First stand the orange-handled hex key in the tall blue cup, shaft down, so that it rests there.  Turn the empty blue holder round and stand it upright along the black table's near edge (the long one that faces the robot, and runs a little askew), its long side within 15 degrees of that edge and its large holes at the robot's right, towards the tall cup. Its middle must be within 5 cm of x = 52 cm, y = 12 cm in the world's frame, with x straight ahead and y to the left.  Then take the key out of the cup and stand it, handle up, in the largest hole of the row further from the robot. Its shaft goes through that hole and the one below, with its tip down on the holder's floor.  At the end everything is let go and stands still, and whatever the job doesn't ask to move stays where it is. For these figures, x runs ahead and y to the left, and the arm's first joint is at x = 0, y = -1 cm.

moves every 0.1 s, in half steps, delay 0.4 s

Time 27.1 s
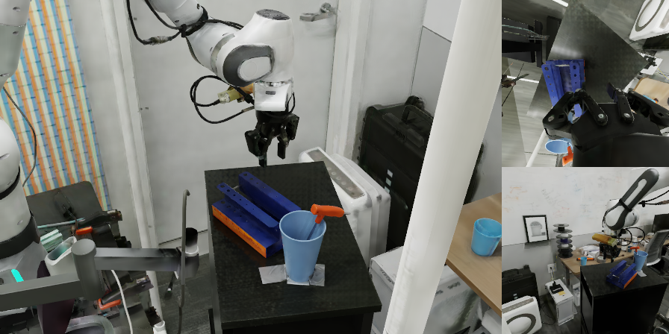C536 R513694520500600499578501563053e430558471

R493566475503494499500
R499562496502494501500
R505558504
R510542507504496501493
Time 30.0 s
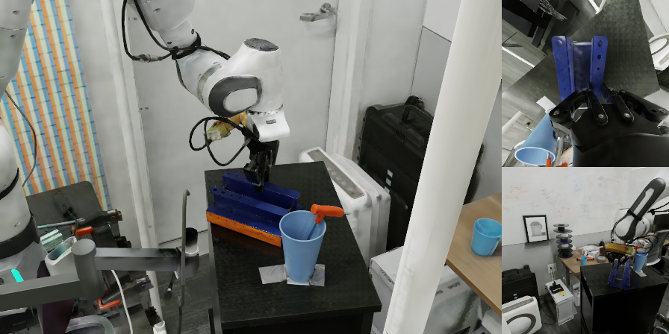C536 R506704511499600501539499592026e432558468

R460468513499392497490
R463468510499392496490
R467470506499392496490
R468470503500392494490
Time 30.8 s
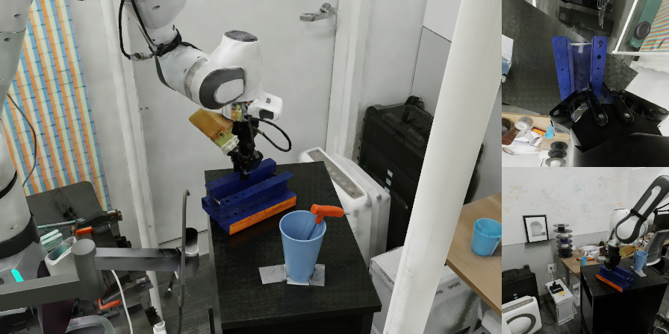C536 R493704521497600501437498577026e432557465

R491470495500408494490
R494472494500418494490
R498482493500440494490
R500494492498456493490
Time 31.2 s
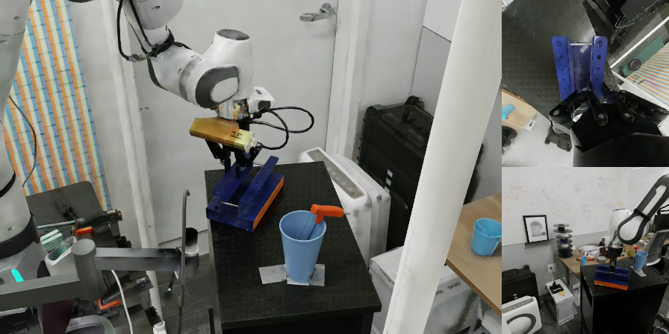C536 R489704522497600500406497533026e432557463

R502500492498474493490
R504506495500486494490
R507504498500492494490
R507502498501496496490
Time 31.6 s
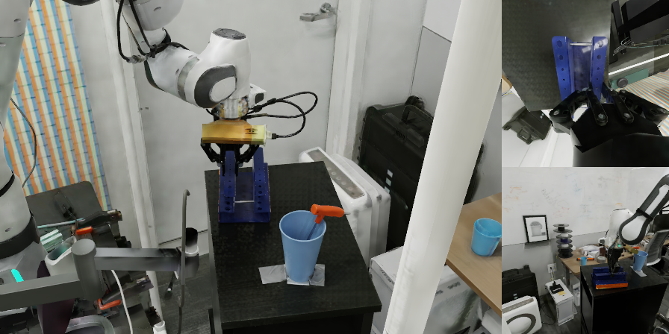C536 R487703523497600501400497495026e433557461

R505502497
R505502497
R505502497
R505502497
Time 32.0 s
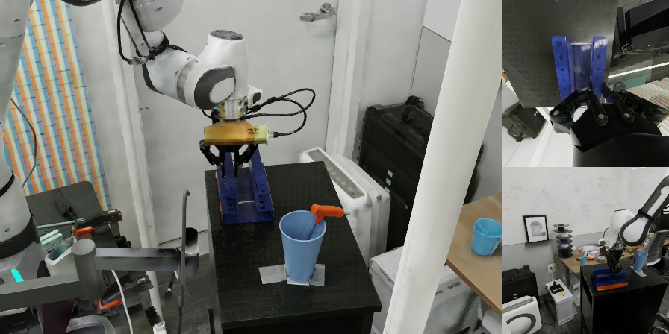C536 R487704522498600500401498488026e433557461

R505500497
R505500497
R503500497
R503500497
R503500497499500497527
R503500497499500497527
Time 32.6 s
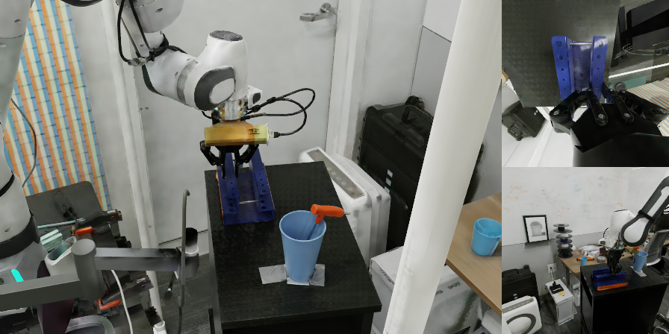C536 R487704522499600500401499487026e433557461

R503500497499500497527
R498500499500502500519
R496500501500502500511
R495498503
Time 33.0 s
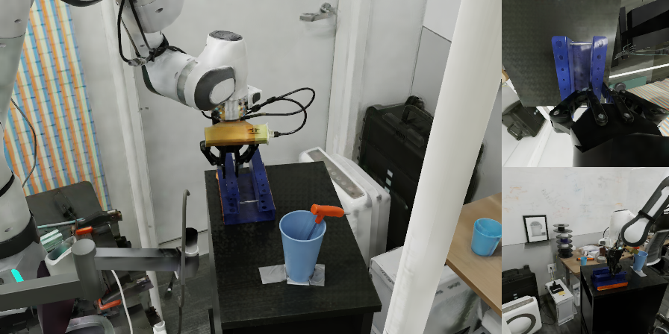C536 R488704522499600500401499486029e433557461

R495498503
R495498503
R497498503
R497498503
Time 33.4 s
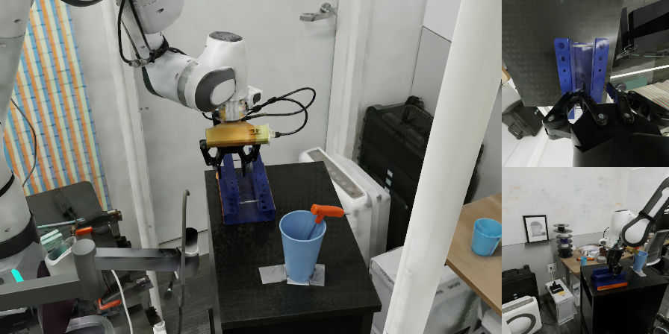C536 R488705521500600500401500486053e434557461

R497498501
hold
hold
R501476498
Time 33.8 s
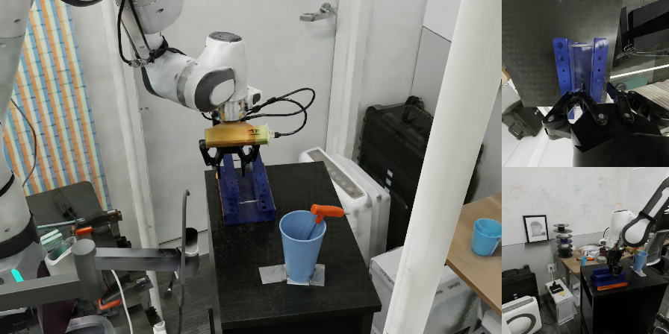C536 R488705522500600500401500487053e433557461

R501456498
R507416492497506501500
R510384482493510502500
R538382447485532502500
R565390418478552504500
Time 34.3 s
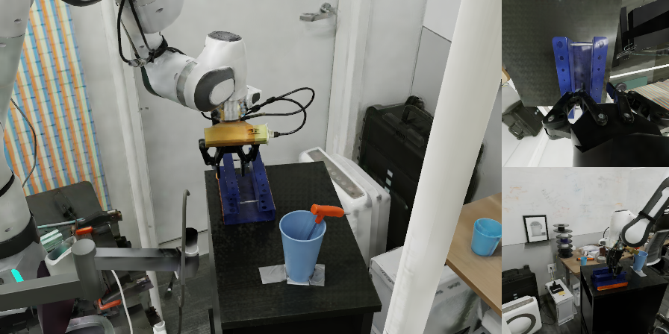C536 R488704522500600501401500487053e432556461

R587410395473572506500
R600430387472580510500
R607448387473584513500
R610458390474582515500
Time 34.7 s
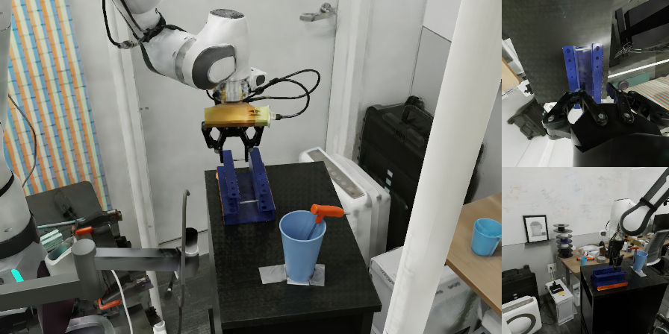C536 R491691520501600497400501498053e426552459

R615476393476580518500
R618490396479576521500
R621504400482572524500
R621514401486568525500
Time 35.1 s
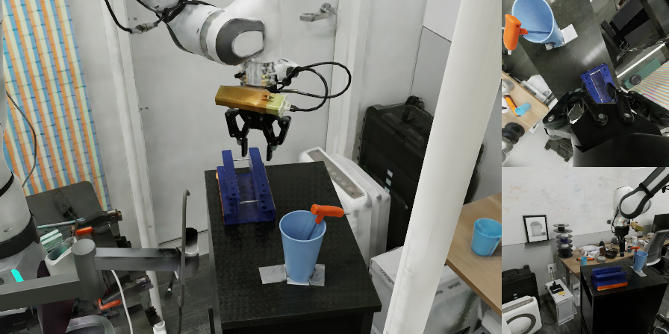C536 R505678502496599484407502536053e425550456

R614520410488562524500
R607522420491556522500
R591520436493546521500
R577516449496540520500
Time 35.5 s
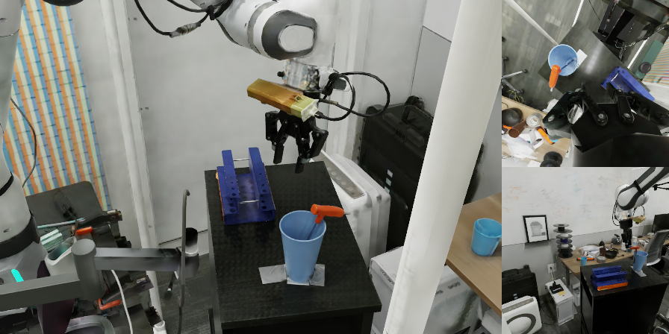C536 R521674485482596478427502568053e435556455

R559514464497530516500
R548512475500524513500
R531510489501514511500
R516508497501510509500
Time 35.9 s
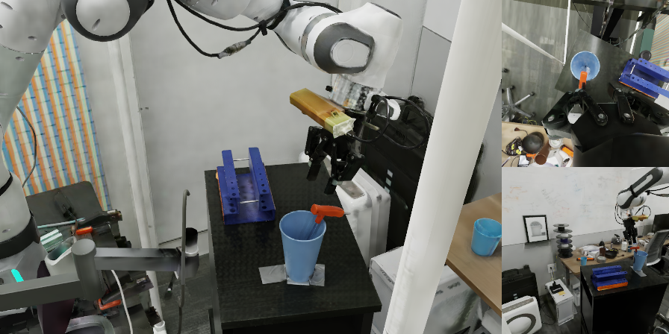C536 R535675471469593479448502585053e448568454

R508506500502506507500
R502506501502504507500
R498504499502504507500
R498506499502502507500
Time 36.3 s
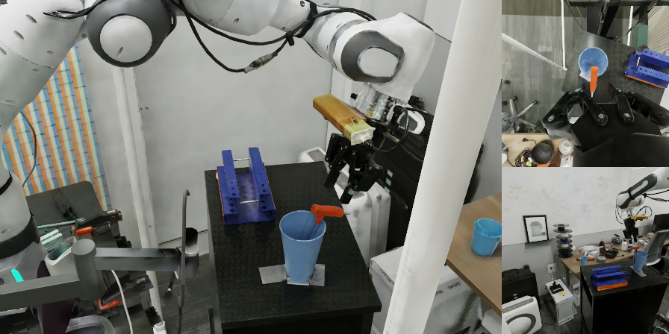C536 R541676467464591481457501590053e455576453

R500506500503502505500
R501506498
R501504498
hold
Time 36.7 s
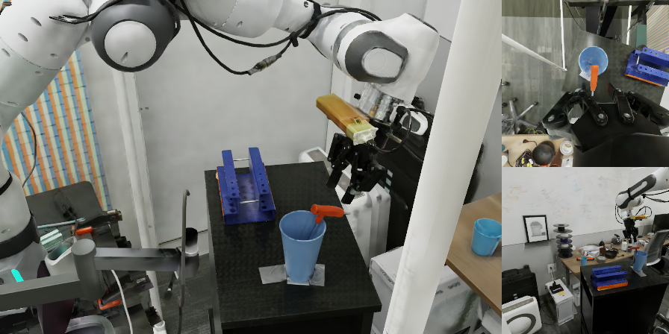C536 R542676467463591482458501591053e456578453

hold
hold
R497498501
hold
